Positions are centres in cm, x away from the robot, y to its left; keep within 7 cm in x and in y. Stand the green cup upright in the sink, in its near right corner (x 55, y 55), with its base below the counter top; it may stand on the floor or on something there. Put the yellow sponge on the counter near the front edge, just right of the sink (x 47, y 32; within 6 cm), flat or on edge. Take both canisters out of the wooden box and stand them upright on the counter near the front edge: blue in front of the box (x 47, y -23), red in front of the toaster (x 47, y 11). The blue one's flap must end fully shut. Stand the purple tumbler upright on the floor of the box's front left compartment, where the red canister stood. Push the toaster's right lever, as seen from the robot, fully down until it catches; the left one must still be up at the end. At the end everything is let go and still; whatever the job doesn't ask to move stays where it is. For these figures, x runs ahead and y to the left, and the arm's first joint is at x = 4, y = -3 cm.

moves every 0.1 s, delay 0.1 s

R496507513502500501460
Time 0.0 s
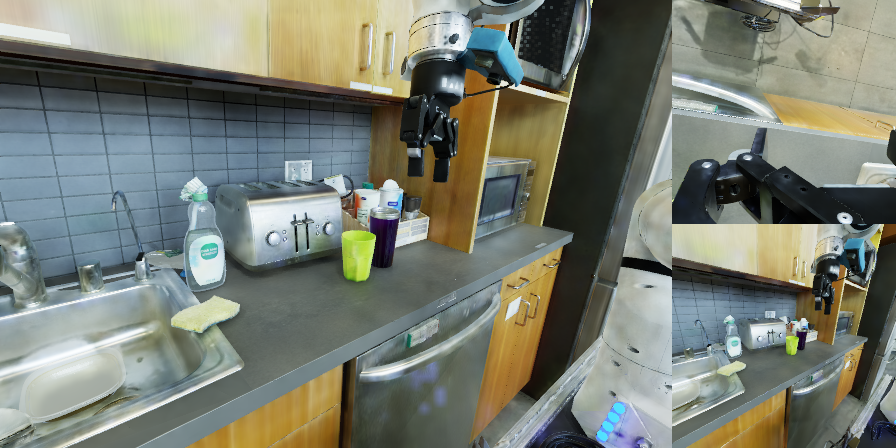C516 R534520370497598479436482425087e640450326

R491514525505500501460
R489520534506500502460
R488524541507500501462
R487525544508500501471
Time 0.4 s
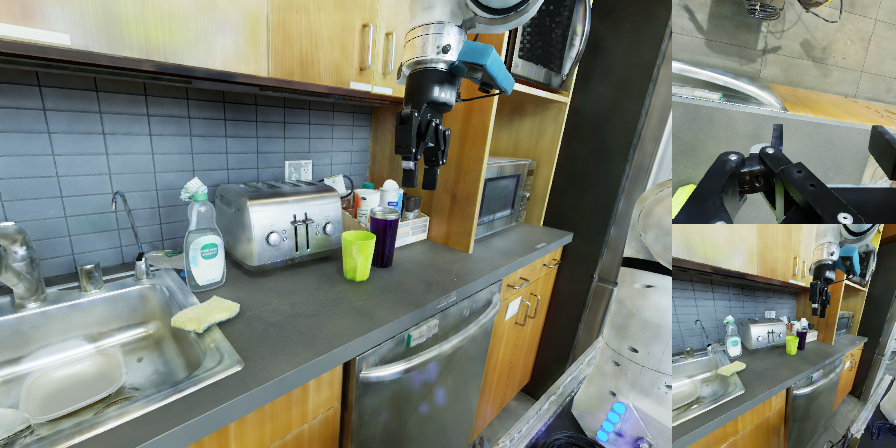C516 R531523375495598483435484426061e638449327

R487525546508499502480
R491518533506499501489
R491517533506499501500
R490517536507499501500
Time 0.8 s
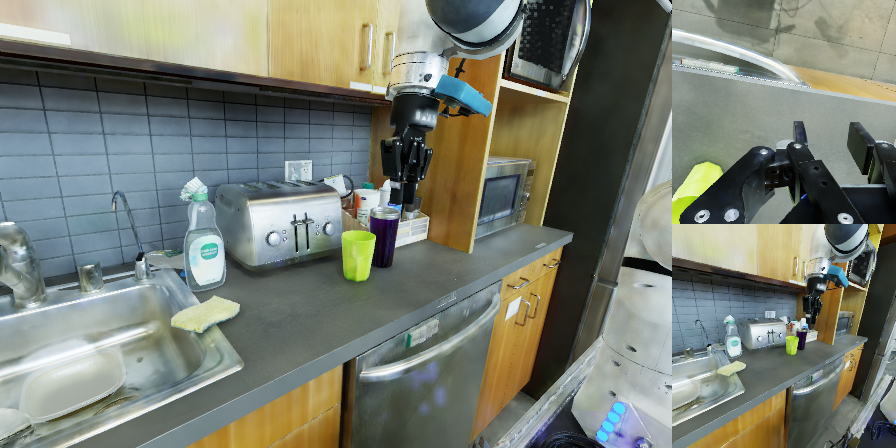C516 R528530387493599489434487426036e633447330

R488520541508498502500
R491517532506498501500
R491518533507498501500
R489519537508499501500
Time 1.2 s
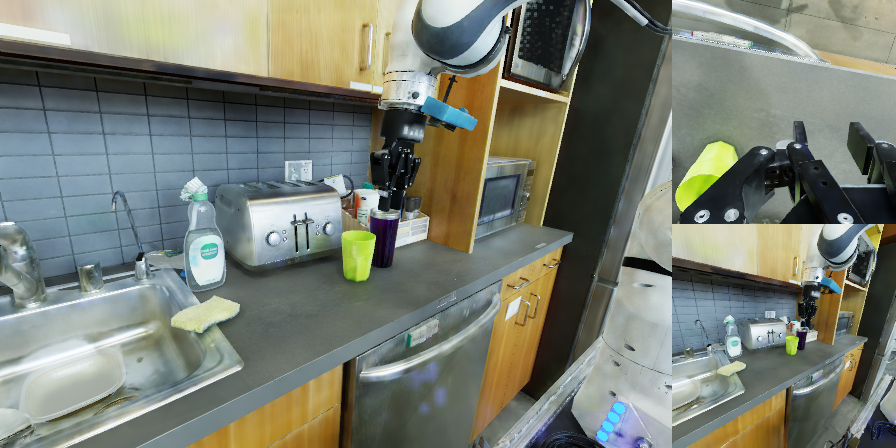C516 R525536396491600495434491425036e628445334

R488521542509499502500
R491517532506499501500
R490518532506498501500
R489519535507498501500
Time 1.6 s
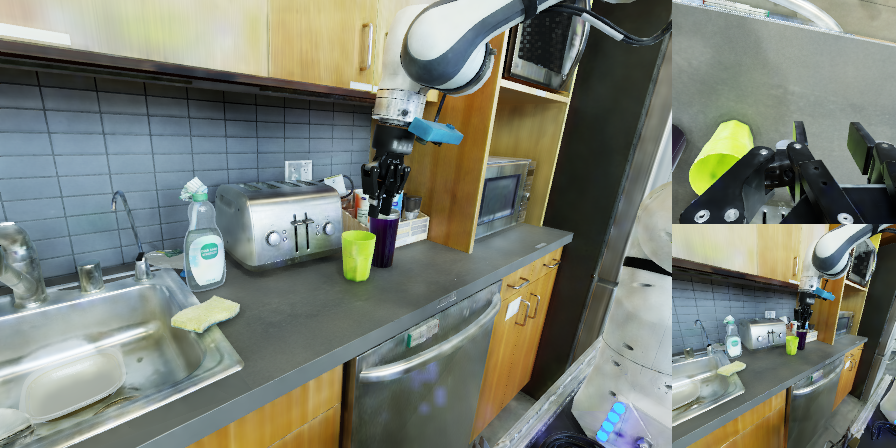C516 R522541406489599502433494426036e623444338

R487521541508498501500
R490516532506499500500
R489518533506499500500
R486517536507499501500
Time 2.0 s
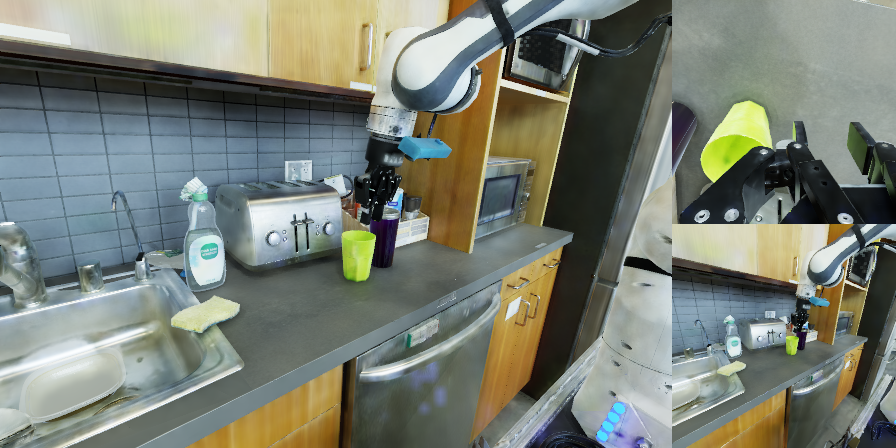C516 R519547416488599508433498425036e617443343

R484517539508499501500
R486514533506499501500
R487513529505500501500
R487510525505500501500
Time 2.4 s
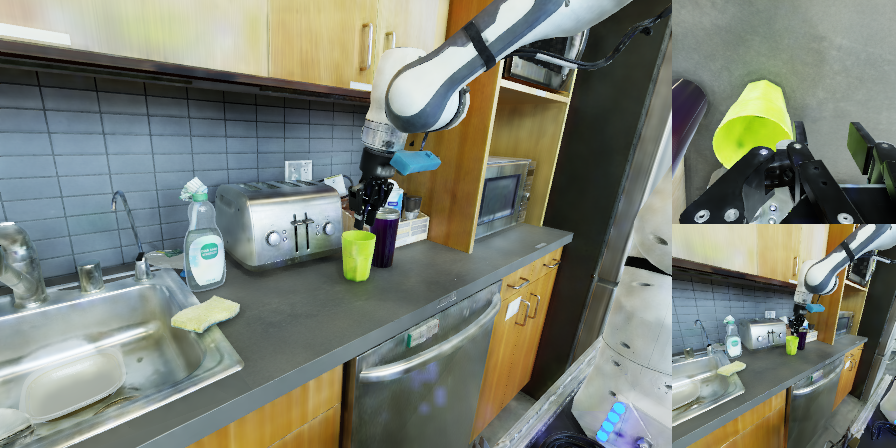C516 R516553425486598514434501425036e612443348

R488508523505500501500
R489506520504501500500
R490505518504501500500
R491503516503501500500
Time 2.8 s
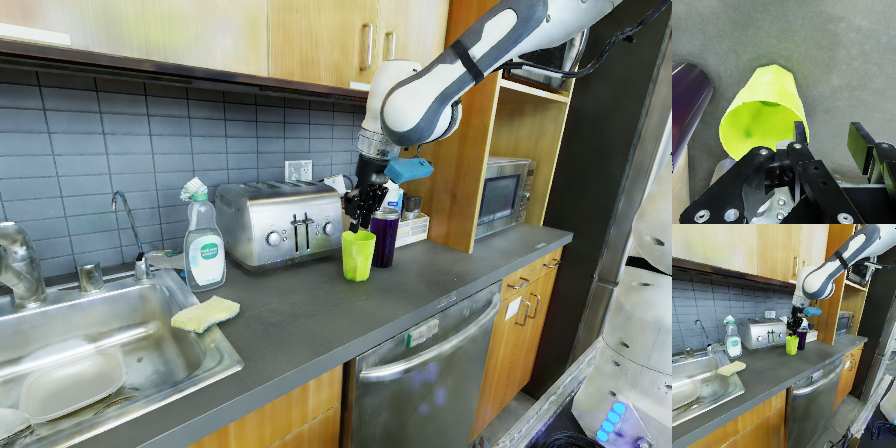C516 R514556431485597518435504424036e609443352

R492503514503501501500
R493502513503502501500
R493502513503502500500
R493502512
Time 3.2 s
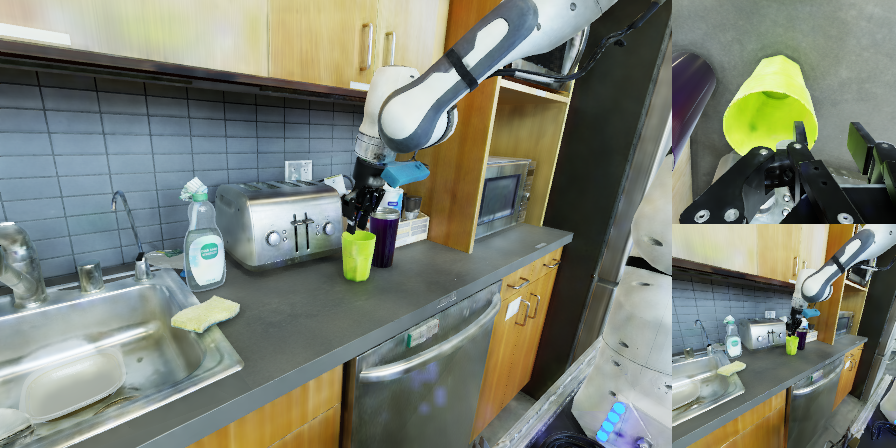C516 R513557434485597520434505425036e607444355

R493501509
R494500507
R495499506
R496498505
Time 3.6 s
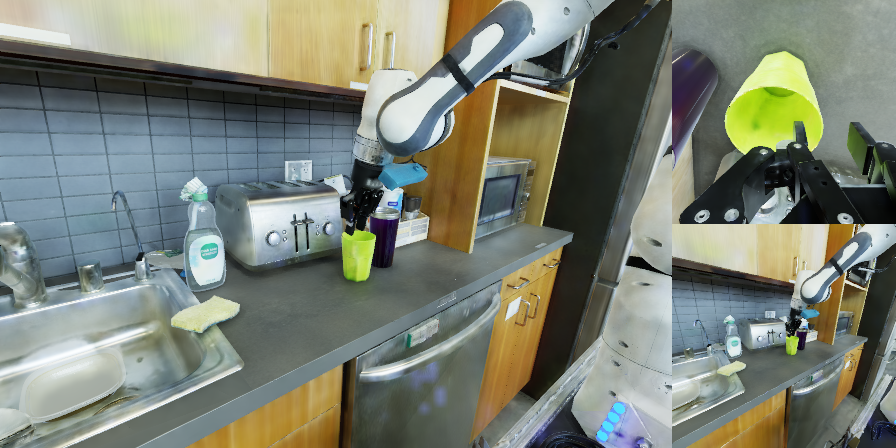C516 R513558435485597520434506425036e606444356

R496497505
R497498504
R498499503
hold
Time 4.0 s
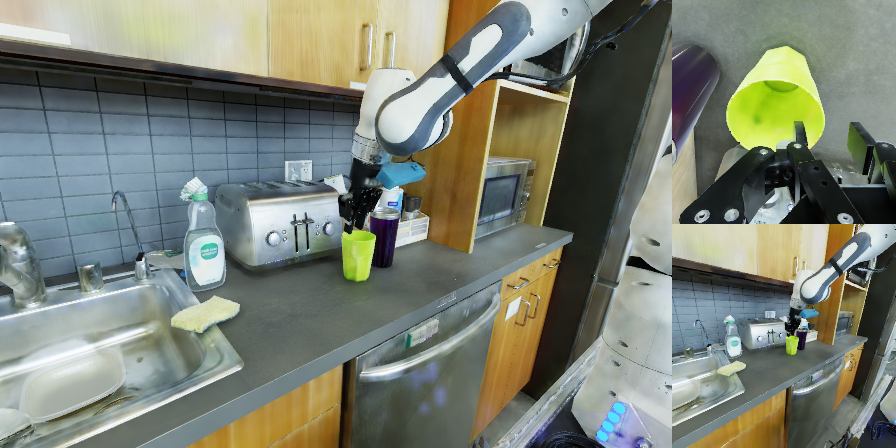C516 R512558436485597521434506426036e605444357

hold
hold
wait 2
R499509501
R497517502
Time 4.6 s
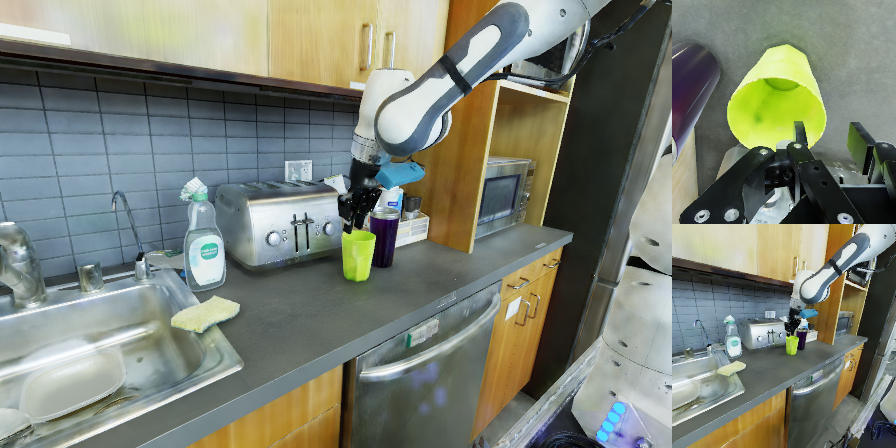C516 R512558437485597522433506426036e605444357

R497518502
R498521502
R498520503
R498518503
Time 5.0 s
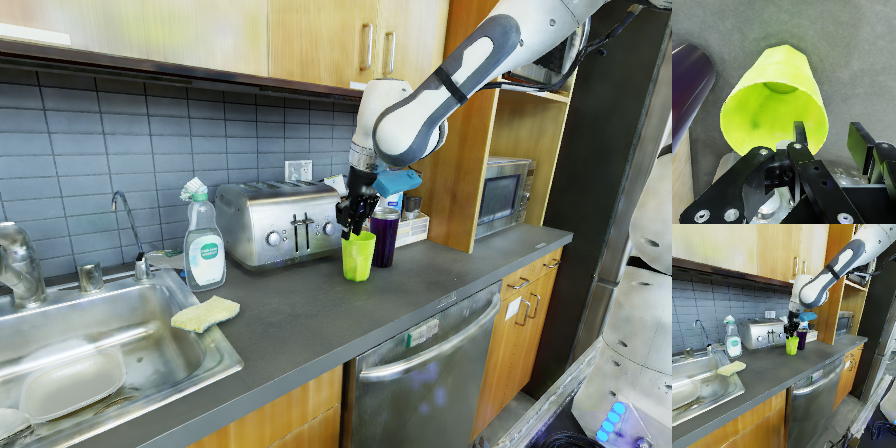C516 R511563437485597522433507426036e602445360

R499513502
R499511502
R499509502
R499509502
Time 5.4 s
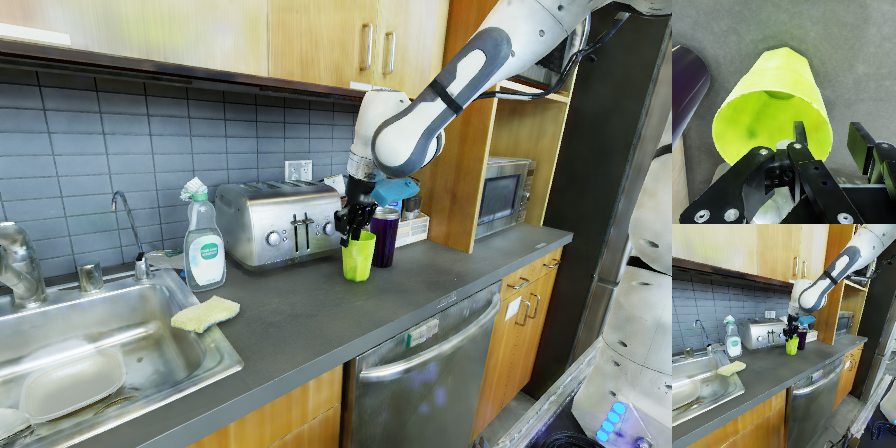C516 R510567438485597521433506426036e600446363

R499509502
R499509503
R499508503
R500505502
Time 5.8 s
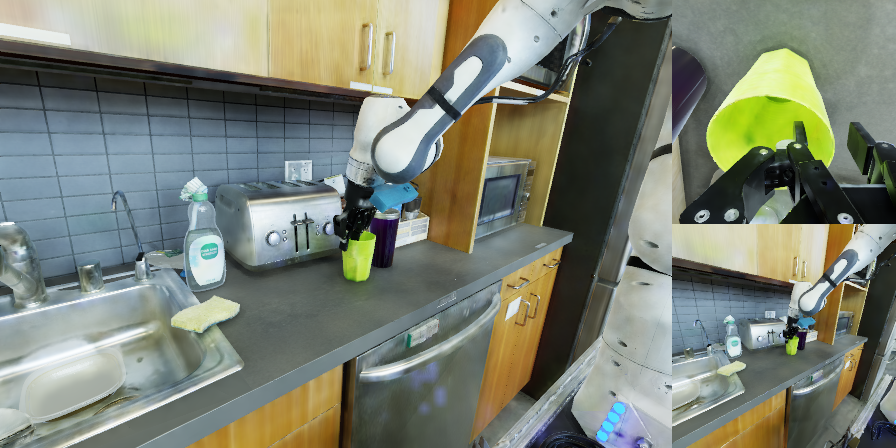C516 R510570438485597521433506426036e599446365

R500503502
hold
hold
R501499501500500501464
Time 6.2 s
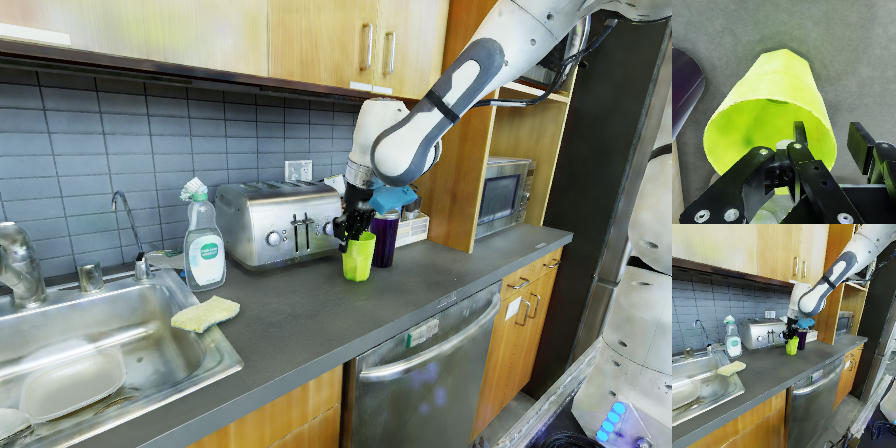C516 R509571439485597521433506426036e598447366

R501500501500500501464
R501500500500500500467
R502500500500500500476
R501500499500500500485
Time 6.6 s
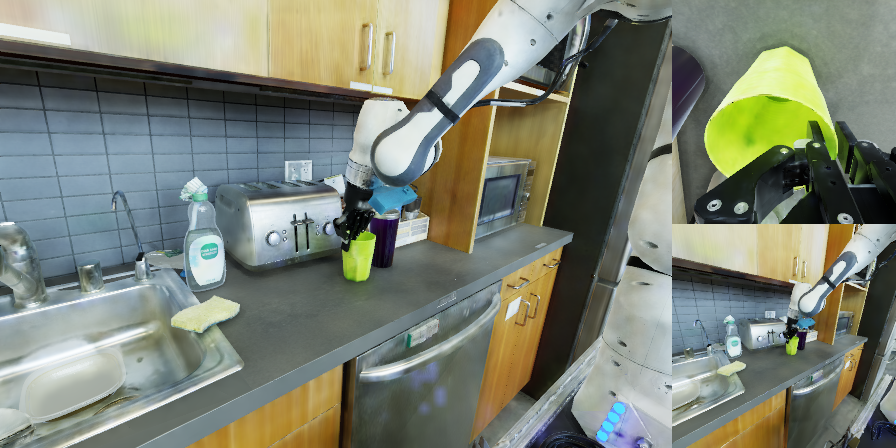C516 R509571439485596522433506426011e598447366

R501500499500500500494
R501500499500500500494
R501500499500500500494
R501500499
R501500499
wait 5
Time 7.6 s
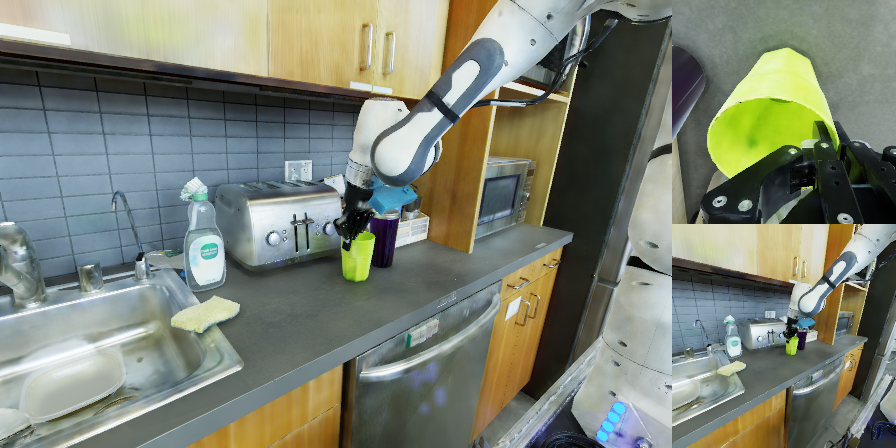C516 R509571439485596522433506426007e598447366

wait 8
R501484499
R500468499
R487456487
R475448475500500499494
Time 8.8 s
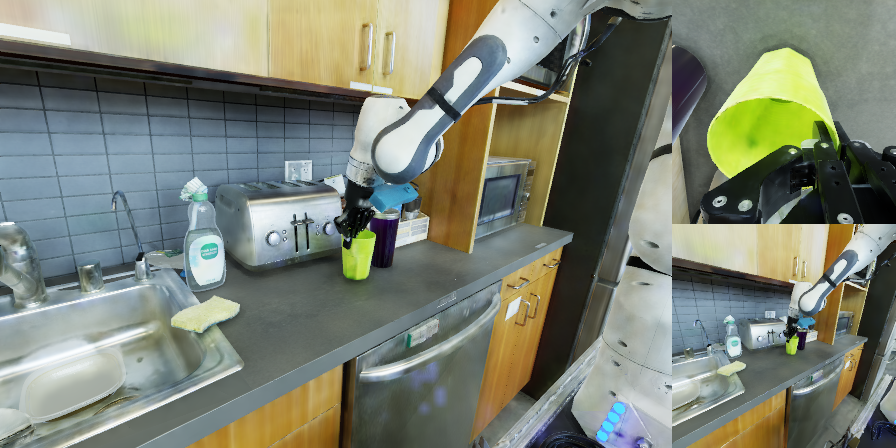C516 R509568439485596522433506426007e599446364

R465457466500500499494
R460471463499502500494
R460484464499503500494
R471492477499503499494
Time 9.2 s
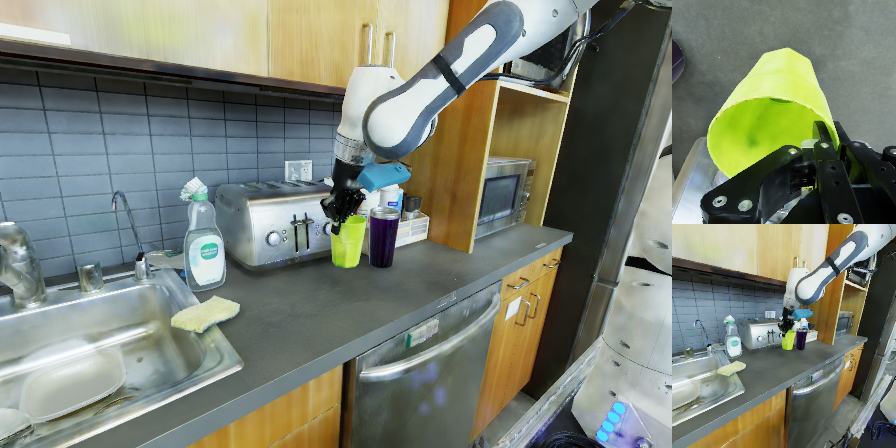C516 R501557429484596522433506426007e602445358

R471494481499503498494
R468494481500503498494
R462494477500503499494
R467496482
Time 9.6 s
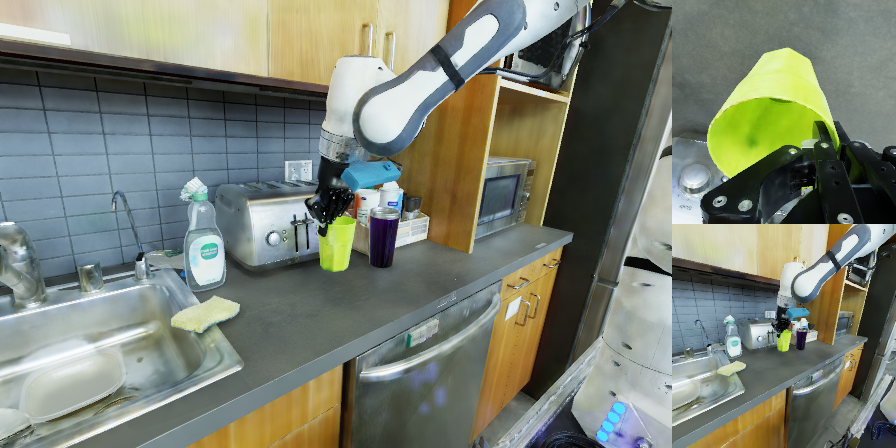C516 R494556420484596522431505428007e600445357

R465496481
R464495480500502498494
R460494476500503498494
R466495482500503498494
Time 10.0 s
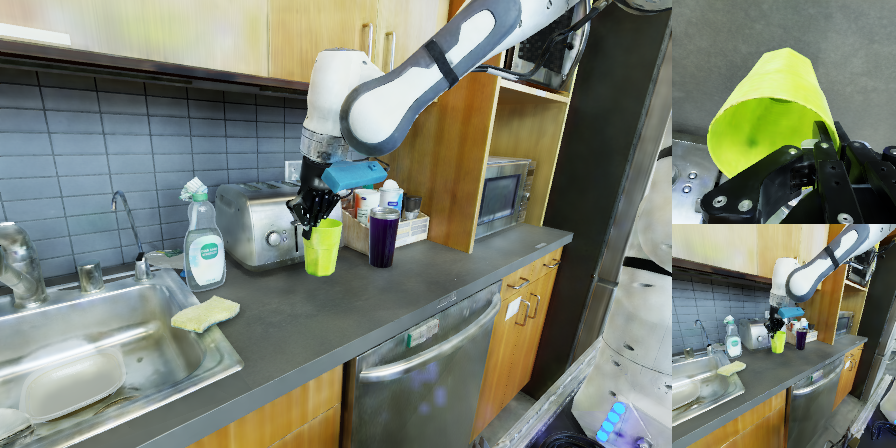C516 R485555412484596522430505429007e597446358

R464495481500503499494
R463495480500503499494
R459495476500503499494
R465496481
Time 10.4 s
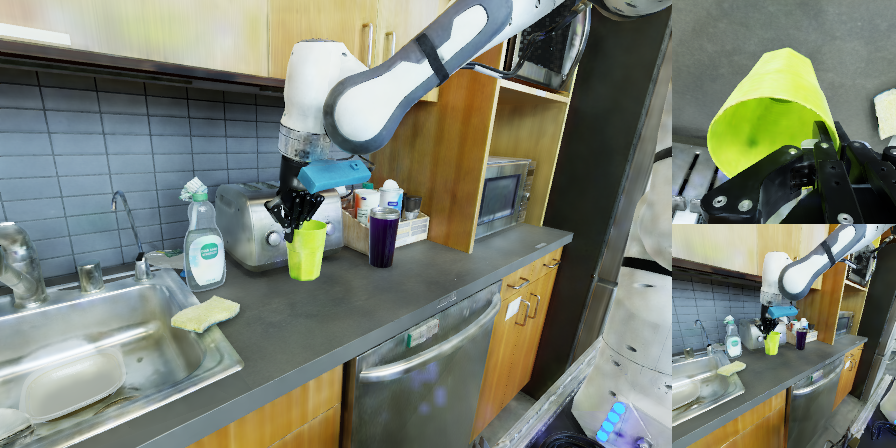C516 R477554404485596523429505430007e593447359

R464496480
R462495479500503498494
R458494476500503498494
R464495481500503499494
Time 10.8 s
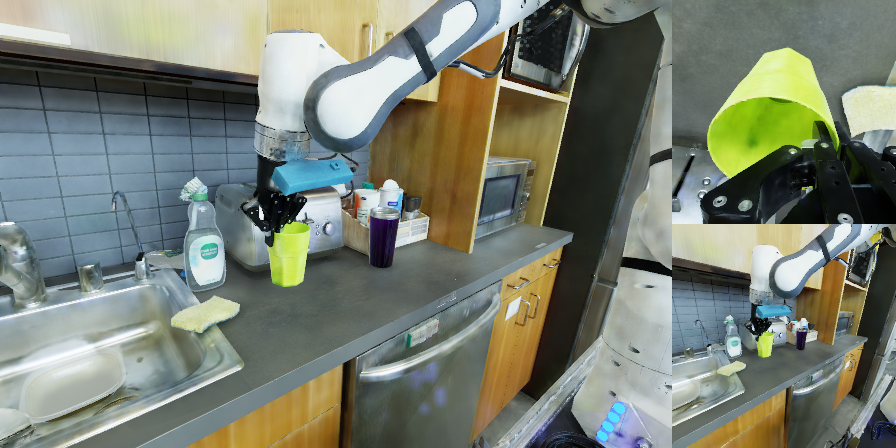C516 R469554396486596523428506431007e588449361

R463496480500503499494
R462497479500503499494
R458497475500503499494
R464497481500503499494
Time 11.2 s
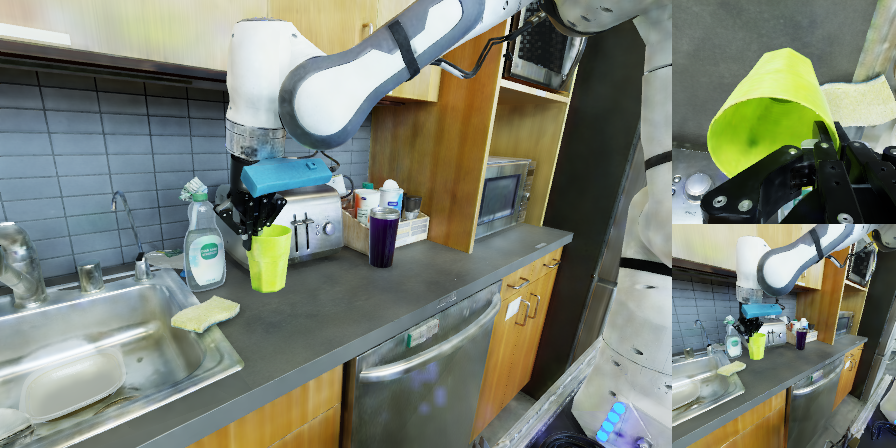C516 R461553388486596523427506432007e582451362

R463499480499503499494
R461499479500504499494
R457500476500504499494
R464500481500503499494
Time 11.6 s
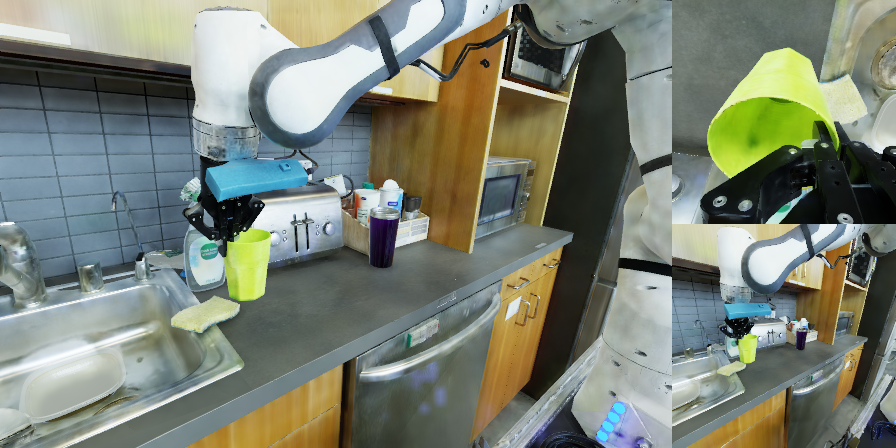C516 R452553380486596523426506433007e576455362

R463502480500503499494
R462503480500504499494
R458504476500504499494
R464504482500504499494
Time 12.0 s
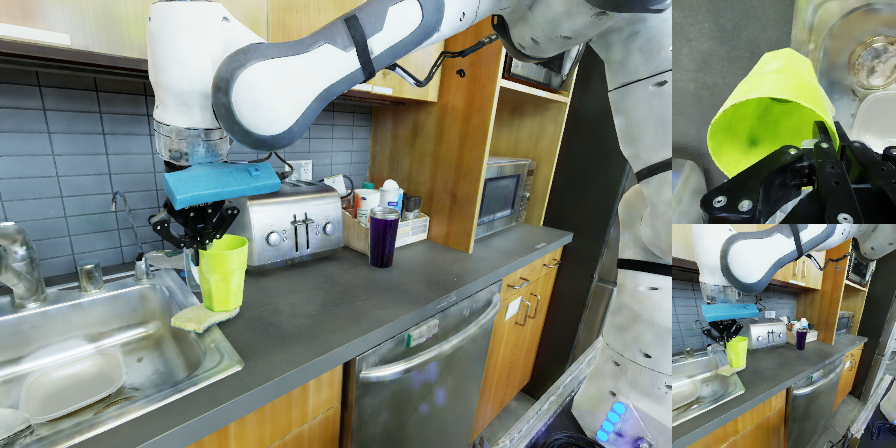C516 R444554372487596524425506434007e569459362

R463508482500504499494
R462511483500504499494
R459513480500504500494
R465511487500504500494
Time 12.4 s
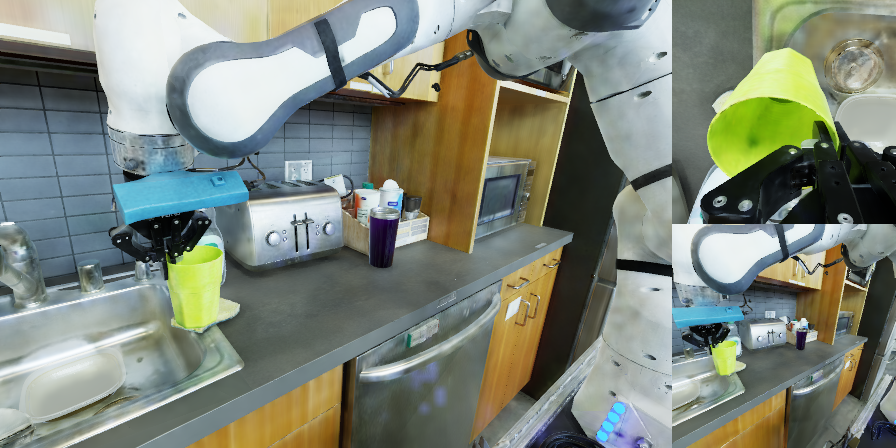C516 R436556364488596523424506435007e561465360

R469520490500504500494
R473528494501504499494
R474536495501504499494
R478543498501503499494
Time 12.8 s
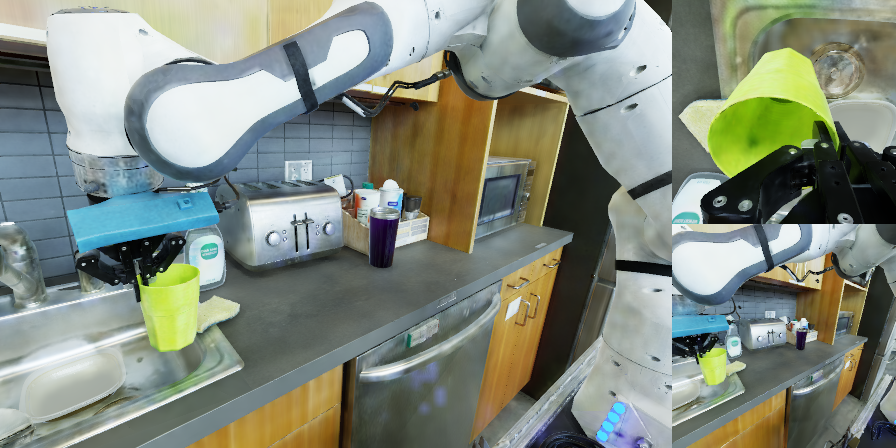C516 R429563358488597523423506436007e554472359

R483546502
R485547505
R486534507
R487533507
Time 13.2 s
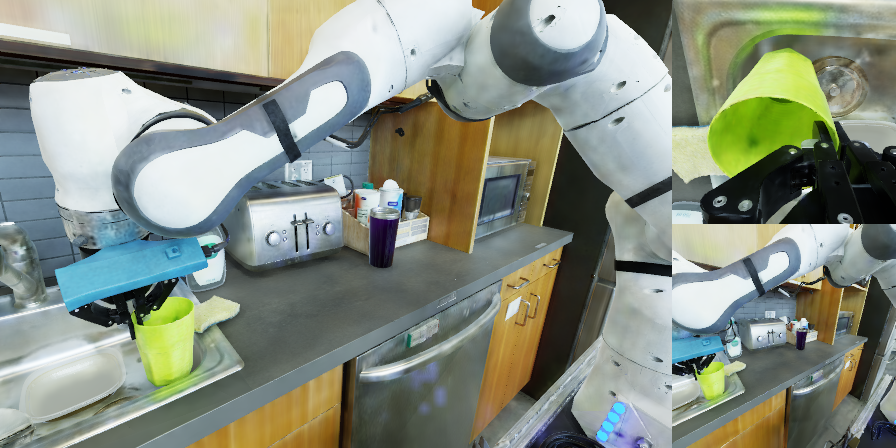C516 R428577356490597523423508437007e548480358

R488535507500502502494
R489537506500502502494
R489532506
R490530506
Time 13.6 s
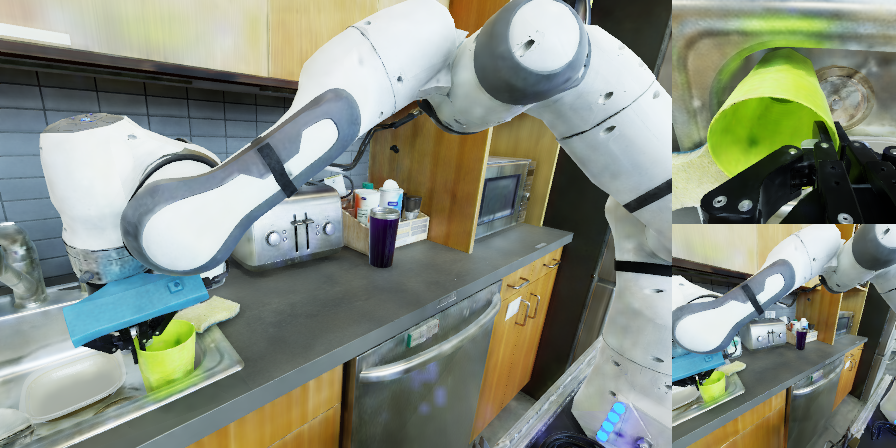C516 R427588356490597523423507437007e545484358

R490525506
R490521506501502502494
R490517506501502502494
R490514506501502502494
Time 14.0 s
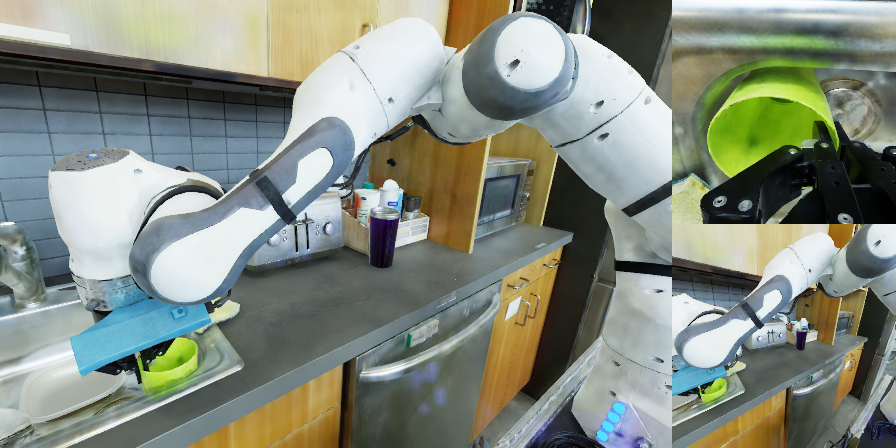C516 R427596356490597523423507437006e543488358

R490512506
R489511506
R489511506
R489511506
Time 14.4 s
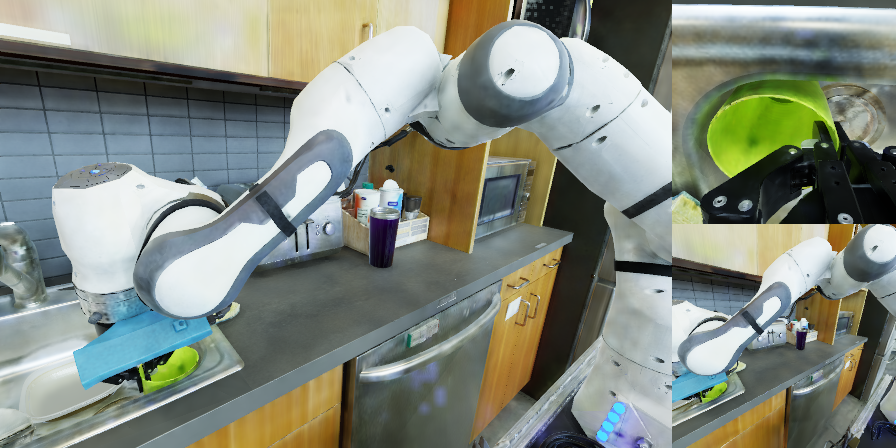C516 R427600356490597523423507437006e543489358

R489511506
R489508506
R489505506
R490504506
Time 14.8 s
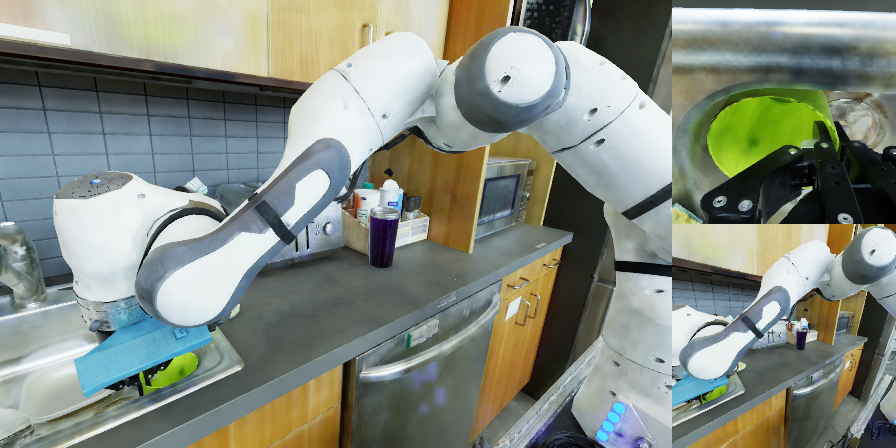C516 R427602356490597523423507437006e542491358

R490504507
R491504506
R494504504500501501520
R497504502500501500520
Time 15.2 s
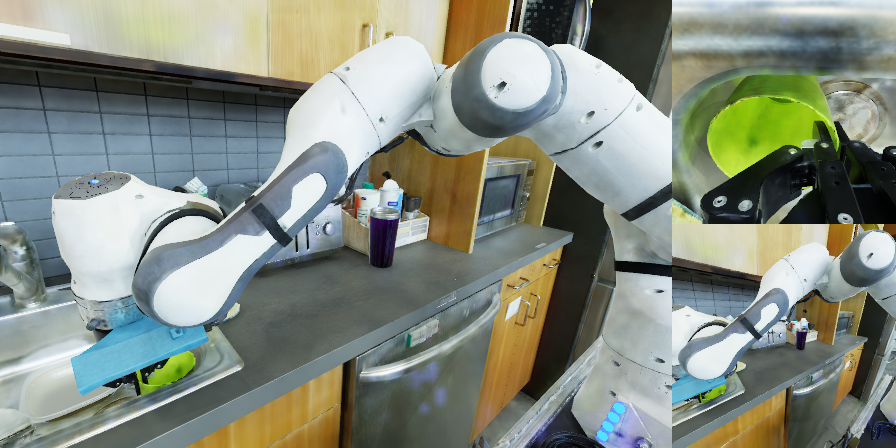C516 R425602357489597524422506438007e541492358

R500504500500500500518
R500501500500500500510
R500497499
R500494499
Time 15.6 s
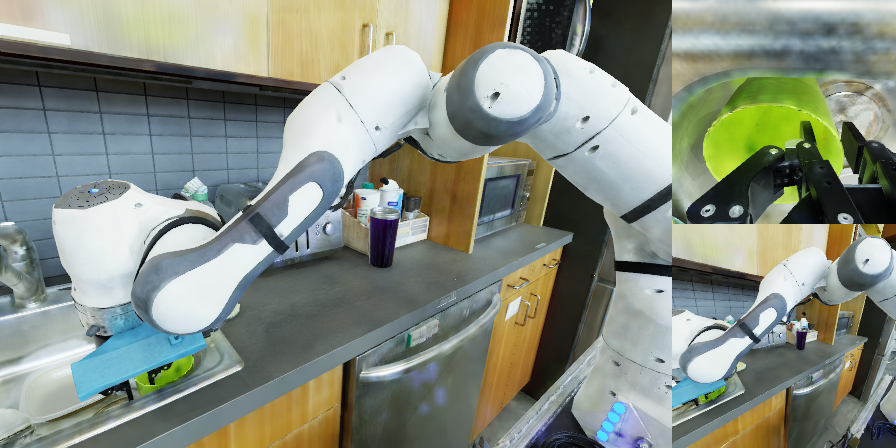C516 R424604358489597524422506438026e541494358

R501494499
R502496499
R504497500
R504497500
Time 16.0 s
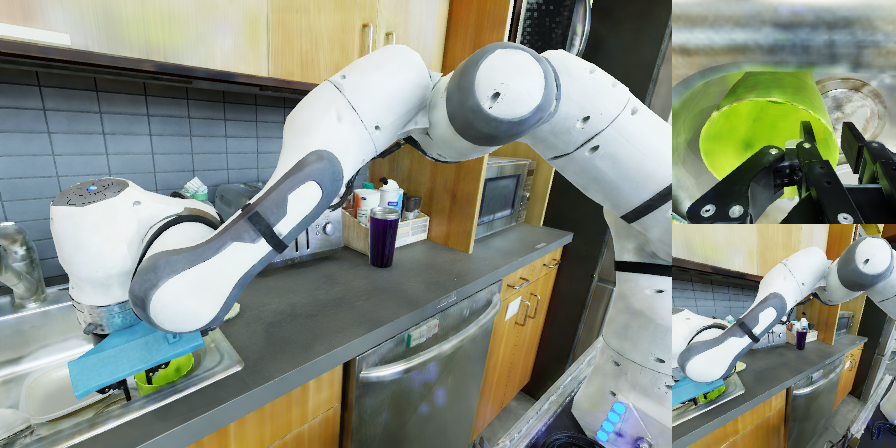C516 R424604358488596524422506438026e541494358

R504497500
R504498500
R504498500
R505500500
R504500500
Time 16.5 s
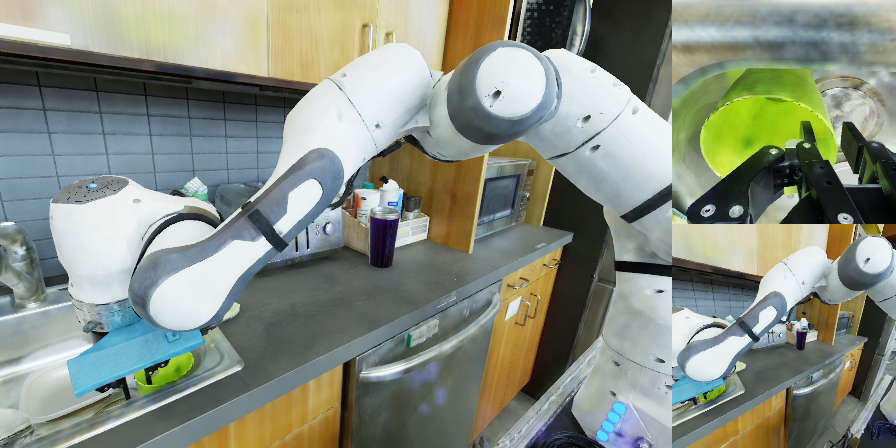C516 R424603358488596524422506438026e541494358

R504500500
R502500501
hold
hold
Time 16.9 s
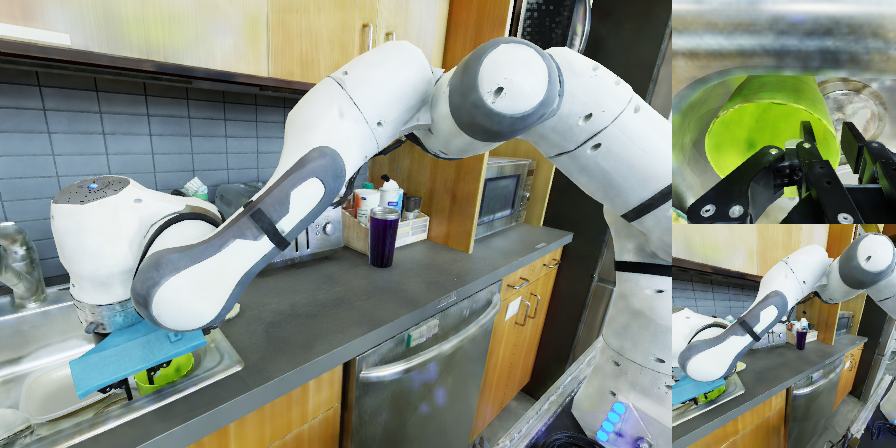C516 R425603357489596524422506438026e541493358

hold
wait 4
R500484499
R500467499
R502447502499503500500
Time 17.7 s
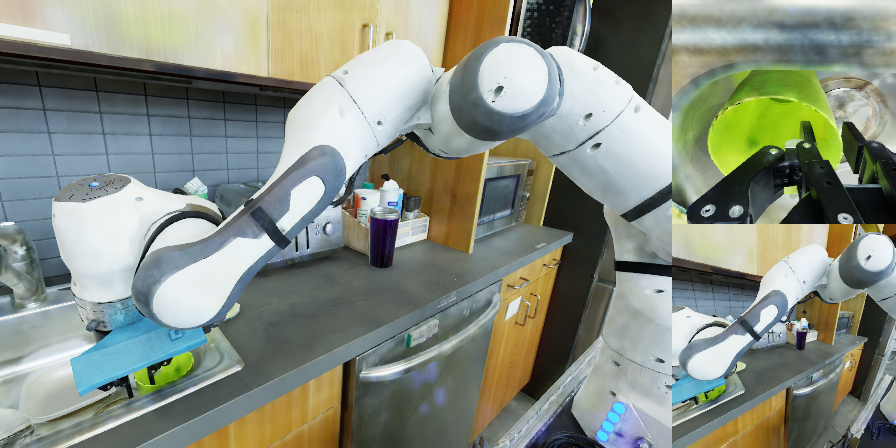C516 R424602358488596524421506438026e542492358

R504434503498505499500
R509442508497511499500
R512457513495517499500
R513478517494521500540
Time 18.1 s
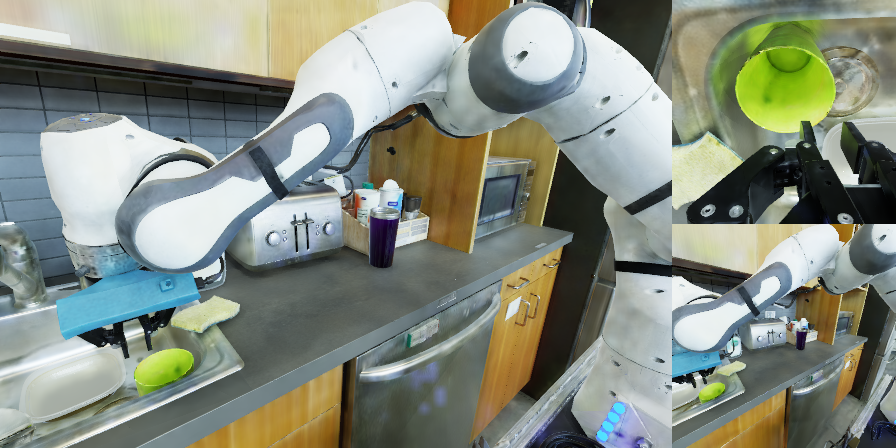C516 R425584360490596524417505445026e545485358

R513493519494523500540
R512502519494524501540
R511504519494525501540
R511503518494525501540
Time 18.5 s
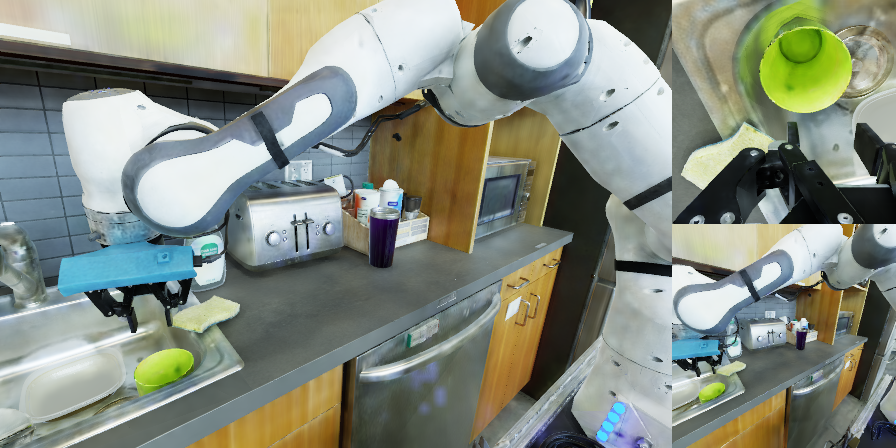C516 R428580367494598521406501466050e547481360

R511501518494525501532
R511500517494525501524
R511500517494525501516
R511501517494525501507
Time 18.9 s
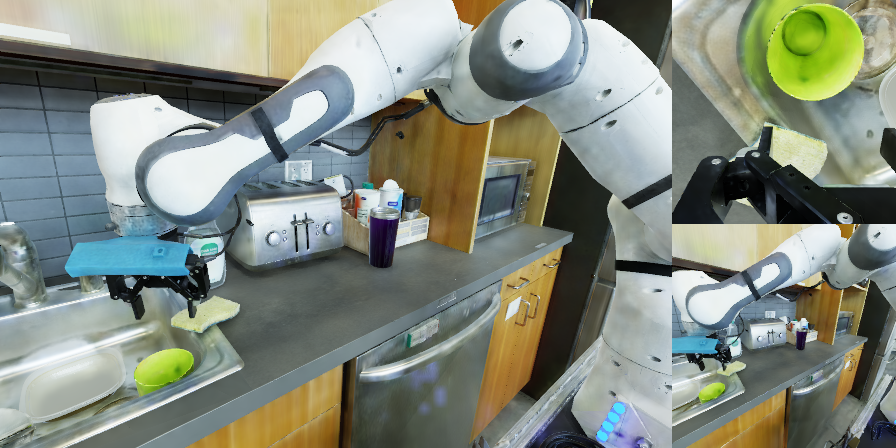C516 R431581373497599516400498492083e548481362

R511501517494525501500
R510501517494525501500
R510501517494525501500
R510501517494525501500
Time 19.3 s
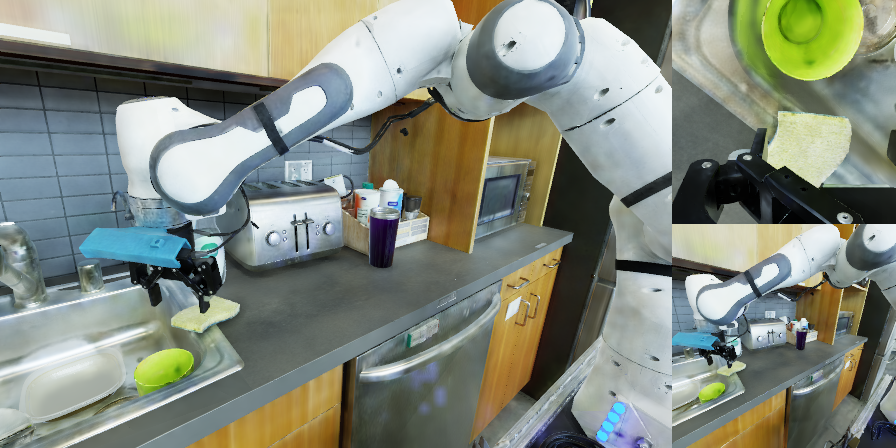C516 R434581380499599512402497519087e549480365

R510501517494525501500
R509501516494523501500
R507501513495520501500
R506500510495517501500
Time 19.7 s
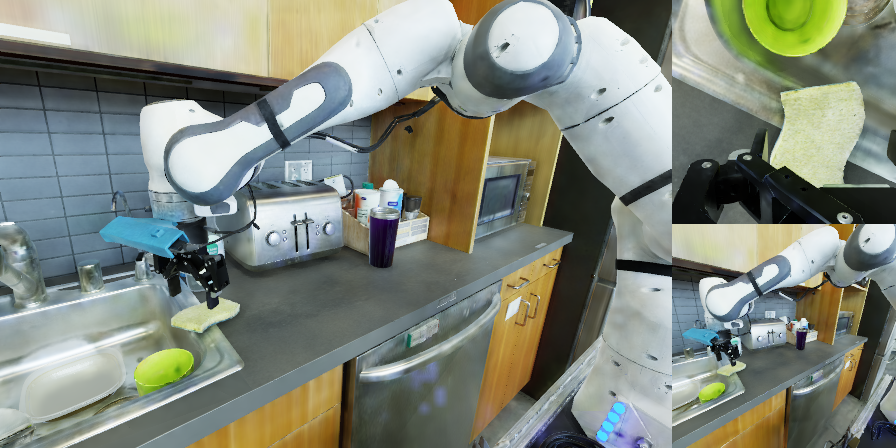C516 R437582386501600506410498543087e550479367

R503500505496512501500
R502500503497510501500
R502500503497509501500
R502500504497509501500
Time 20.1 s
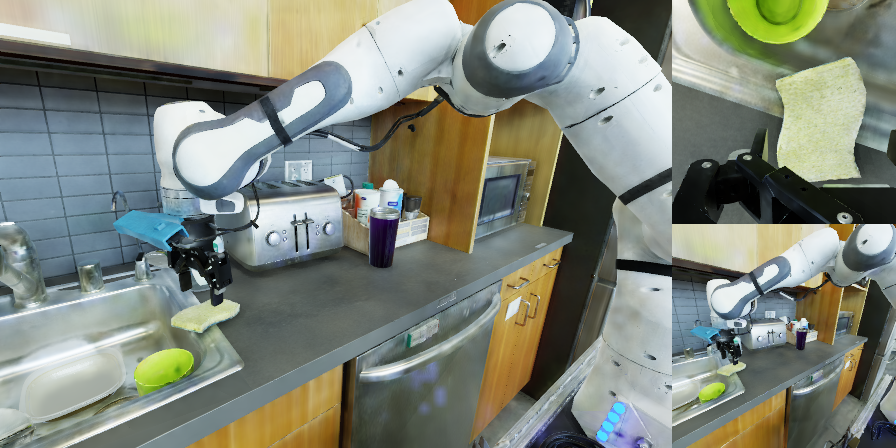C516 R439582389501600503416499555087e551479369

R502501506497509502500
R501501506497509502500
R500500503498506502500
R498500500499503502500
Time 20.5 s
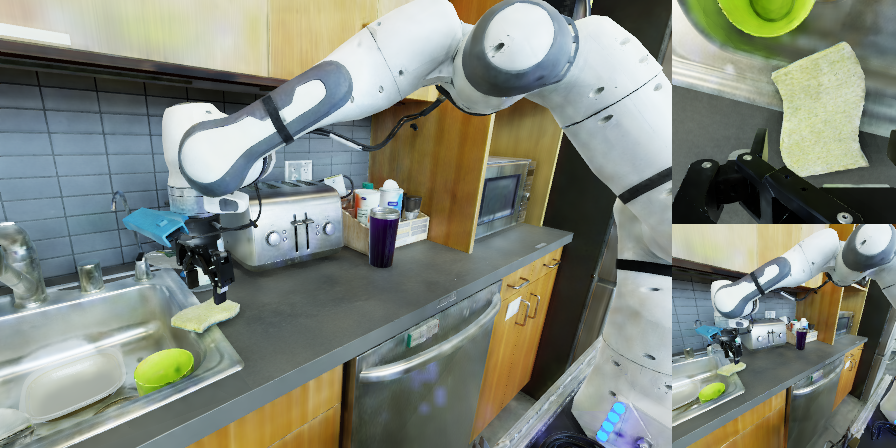C516 R440582391501600501422501562087e552478370

R497500498
R496500497
R496500497
R496500497
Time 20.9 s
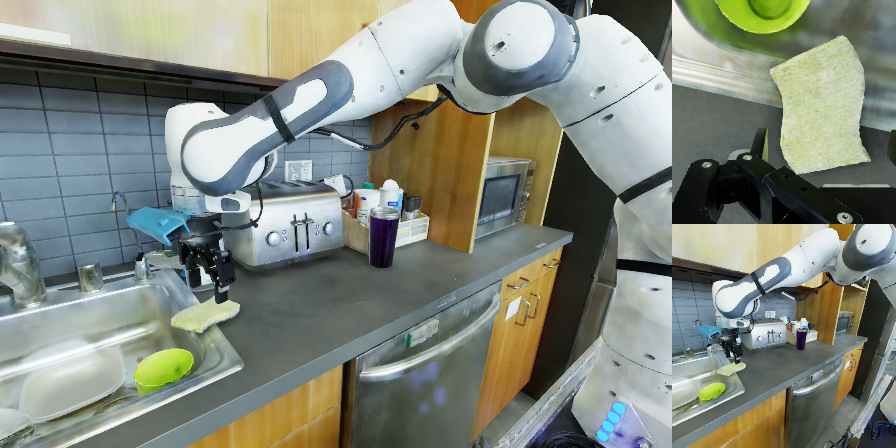C516 R441582392501600501423500564087e552478370

R497500497
R498500498
R498500498
hold
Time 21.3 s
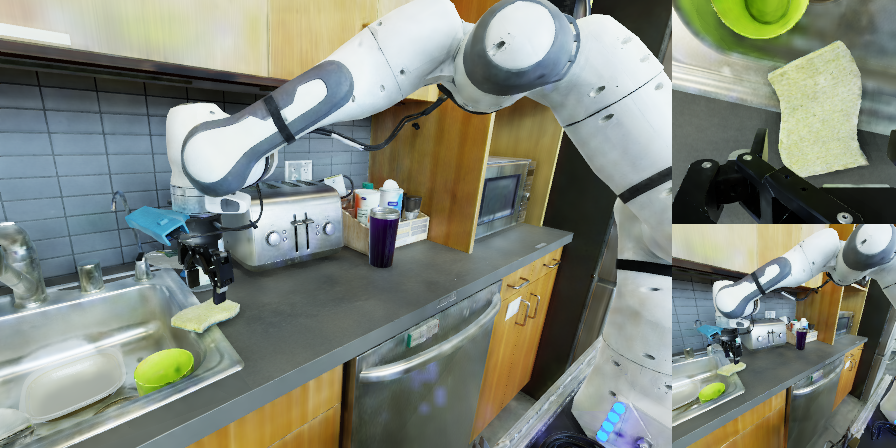C516 R440582392500600500423500564087e552478370

hold
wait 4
R500508499500498500500
R499514498500496500500
R499519498500495500500
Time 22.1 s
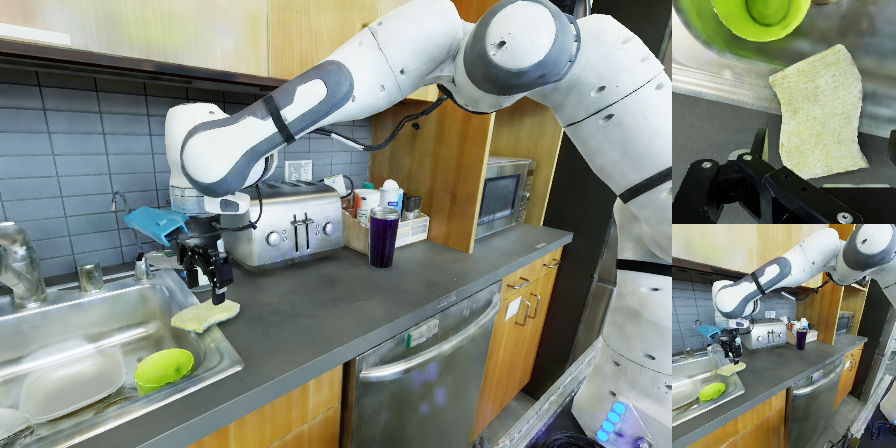C516 R440582391500600500423500564087e552478370

R499518498500494500500
R498518500500495500500
R497517501500496500500
R496516502500496500500
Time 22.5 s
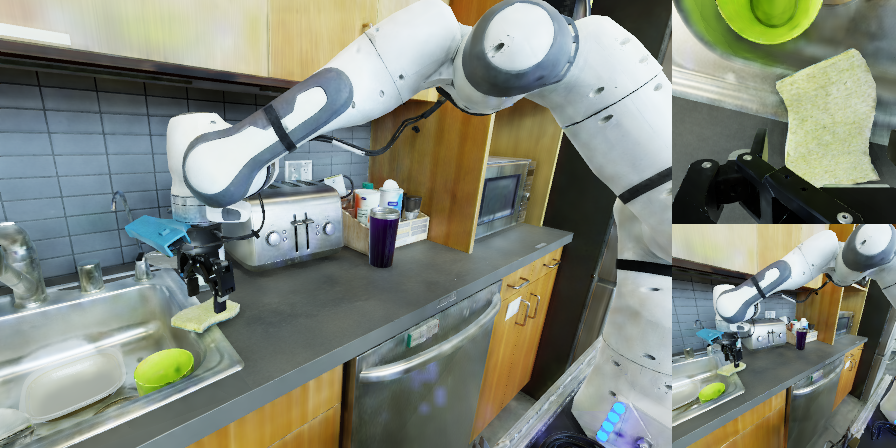C516 R440586390500600500422500562087e552478370

R496516502500496500500
R496516503500496500500
R496516503501497500500
R496513503501497500500
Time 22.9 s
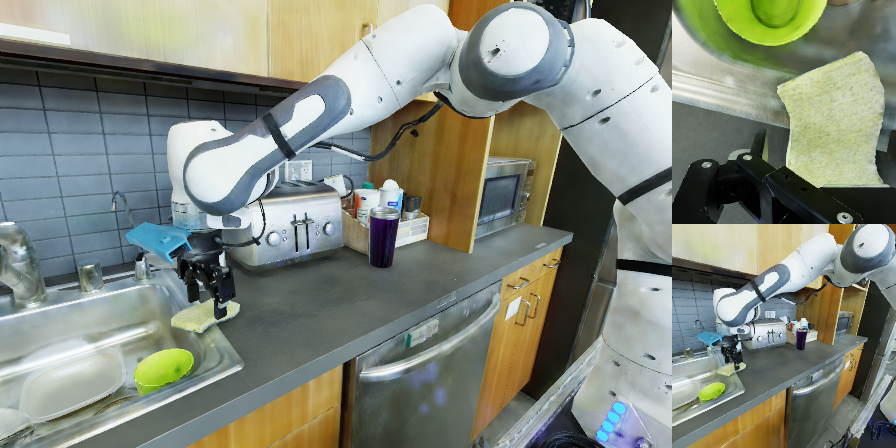C516 R440589389500600499421500562087e551479370

R496510503501497500500
R496507503501497500500
R496506503501497500500
R496506503501497500500
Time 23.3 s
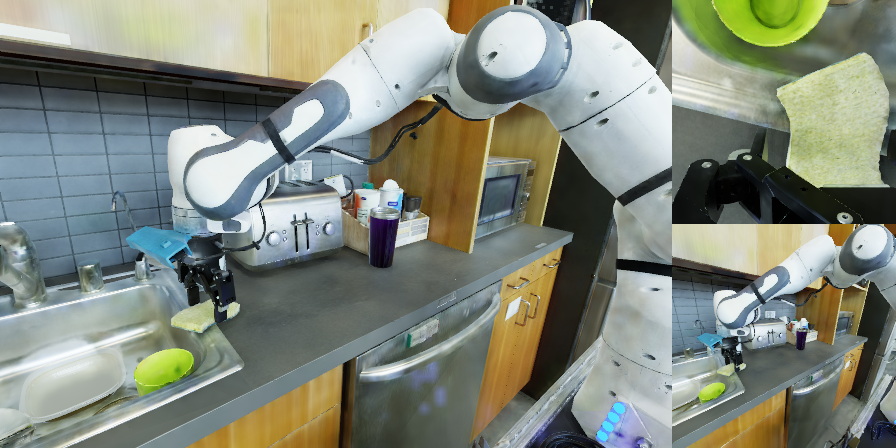C516 R440590389500600499421500561087e551480370

R496505503
R497504503501498500460
R496502503501498500460
R497500502501499500460
